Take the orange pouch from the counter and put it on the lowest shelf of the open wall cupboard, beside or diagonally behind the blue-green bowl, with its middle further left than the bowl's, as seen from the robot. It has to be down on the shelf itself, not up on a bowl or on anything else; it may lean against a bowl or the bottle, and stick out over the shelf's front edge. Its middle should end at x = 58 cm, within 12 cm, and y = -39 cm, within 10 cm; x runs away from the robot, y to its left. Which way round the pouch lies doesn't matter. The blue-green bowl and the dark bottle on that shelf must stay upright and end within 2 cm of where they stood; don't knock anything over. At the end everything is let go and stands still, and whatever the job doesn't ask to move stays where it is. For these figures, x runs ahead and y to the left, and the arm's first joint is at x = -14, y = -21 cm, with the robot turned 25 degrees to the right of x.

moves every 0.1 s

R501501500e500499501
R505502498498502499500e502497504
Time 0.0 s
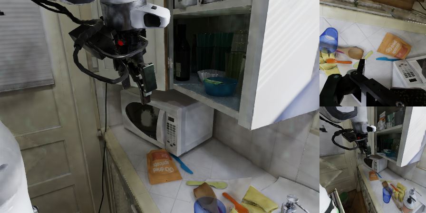C522 R484544375502597525442481579088e393476278

R511505496495504498500e503494508
R518508493491507496500e506489514
R527511491487510493500e509484521
R535512490485512491500e512480528
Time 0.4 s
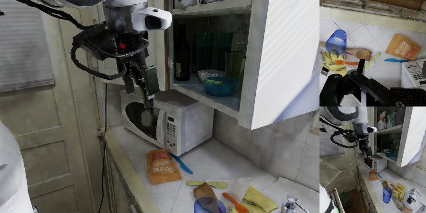C522 R488547372507598517446489584088e394474280

R542512490483514489500e516476535
R548511491481515487500e521473541
R552511493480515485500e525472546
R555512497480514483500e530471550
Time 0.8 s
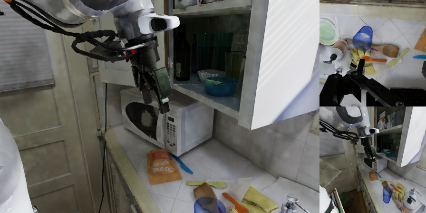C522 R499552368521598497458511590088e399469289

R557513502481513482500e535472554
R558515507482512481500e540474556
R558517514484510480500e545476558
R557521522487507480500e550480559
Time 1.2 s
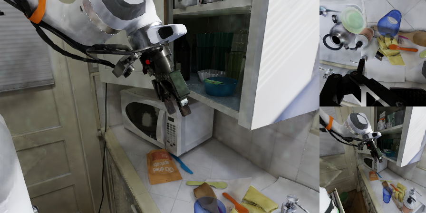C522 R514556368538589477473535590088e408462302

R554525531490504480500e554484559
R551531539493501480500e558489559
R546537547496499482500e562494557
R539545555500496484500e565499556
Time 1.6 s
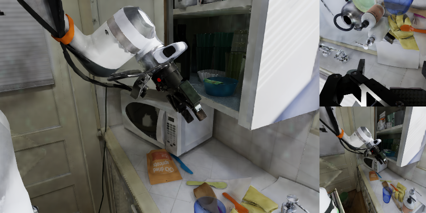C522 R527565377556577469482548586088e423459317

R531552561504494487500e567504553
R523558566508492490500e568510549
R514564570512491494500e569515545
R504567572515490497500e568520542
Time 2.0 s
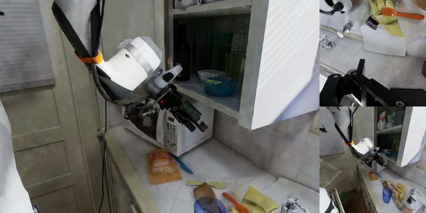C522 R532582394567571480479544587088e440461330

R493569573517489500500e567524538
R484569572519490504500e566528533
R476568570521491508500e565531527
R470564567522492511500e563534523
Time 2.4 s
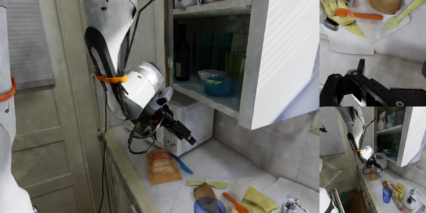C522 R525602414567575500468528590088e457467339

R465560564523493513500e560536519
R461554560523494515500e556537515
R458548556522495516500e552538512
R458541551521496517500e548537509
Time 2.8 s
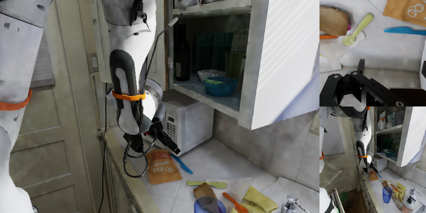C522 R512618430556580522459504591088e471476344

R459534547519497517500e543536506
R461527542518498516500e539534504
R465521537516499515500e534531502
R470516531514499514500e529528500
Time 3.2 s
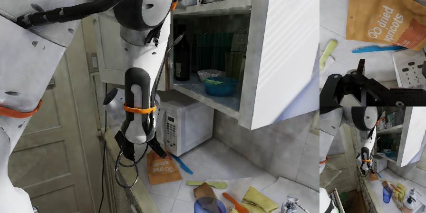C522 R499626441544582536457484589088e481485346

R476512526512500513500e524524499
R482507520509500510500e519519498
R489504515507500508500e514514497
R495501510505500505500e510509497
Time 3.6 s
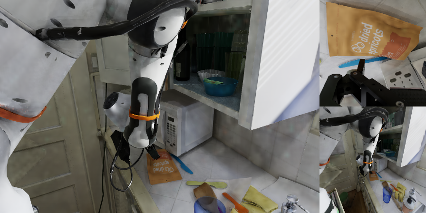C522 R493630446536583542459473587088e485490347

R499498507504500503500
R501497506503500502500
R501496505502499502500
R501496505
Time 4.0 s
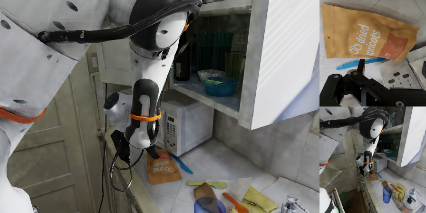C522 R493629447535583544459471587088e486491346

R501497503
hold
hold
hold
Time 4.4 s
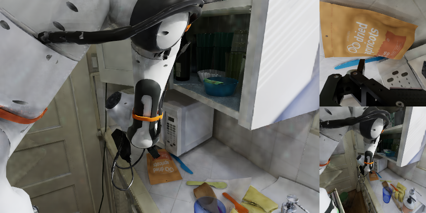C522 R493629447534583545459470586088e487491346

hold
hold
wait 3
R514503506503500498460
R527505513505500497460
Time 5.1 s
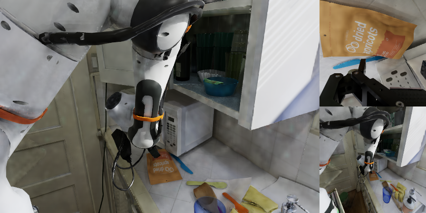C522 R494629448534582546458469585081e487492346

R527506512504501497460
R533511513504501497469
R536514515505501497479e525531494
R535521514504500497488e527537494
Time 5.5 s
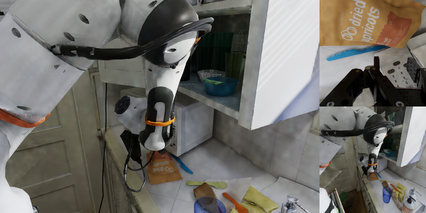C522 R504630452537578551456466583046e492497345

R533527512503501498500
R526533509
R522536509
R518534507
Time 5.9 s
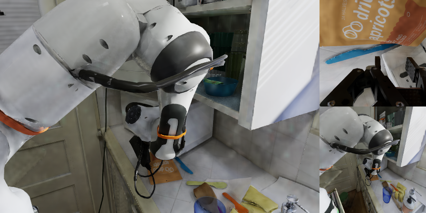C522 R511637454537577553458463583045e498507343

R517531506e514535502
R513525505499500497500e511528501
R511519504499500497500
R505512502498500497500
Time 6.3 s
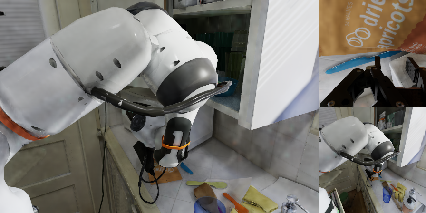C522 R514644455537576553458463583045e501514343

R500506500498500497500
R493502498498499497500
R486499496498498497500
R479499494498497496500
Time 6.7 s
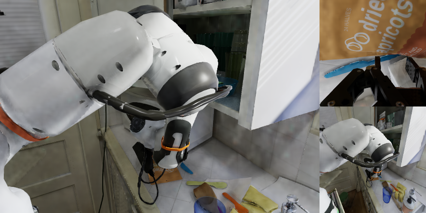C522 R512645456536576554457462582045e502515343

R473499491498496496500e501496494
R470500488498496497500e502496492
R468501485498497497500
R469502484498497497500
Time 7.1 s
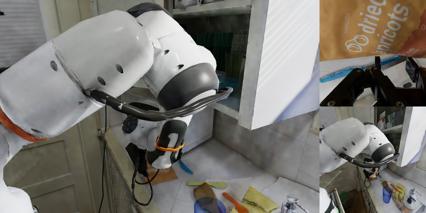C522 R505644455534576555453463580045e502515343

R469503484498497498500
R468503484498497498500
R467503483498497498500e502499493
R466503482498497499500e503499492
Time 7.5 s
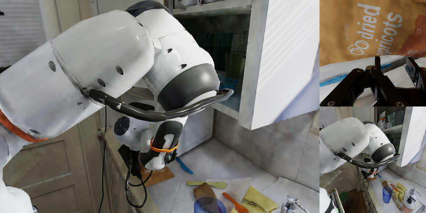C522 R497643454533575557449463578045e502514342

R465504481498498499500
R466505482498498499500
R466505483498497499500
R468506484498498499500
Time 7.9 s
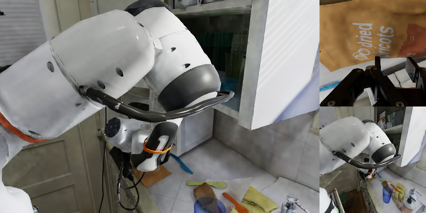C522 R488643452530576558446463576045e502514341

R471506484498498499500e504506495
R477507486e505508494
R481507487
R487501488
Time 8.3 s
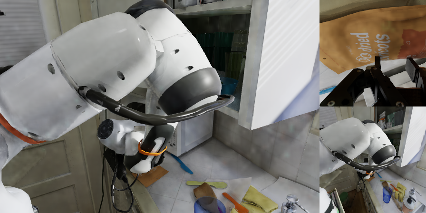C522 R483643450530575558445463575045e503514340

R489495489
R488486489493496493500
R490477489488494486500
R491473487484492480500
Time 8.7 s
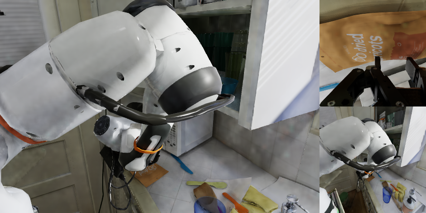C522 R479641450530577556442468575045e502512340

R492469485482491475500
R490472482482491473500
R490475479482491472500
R490479477481491472507
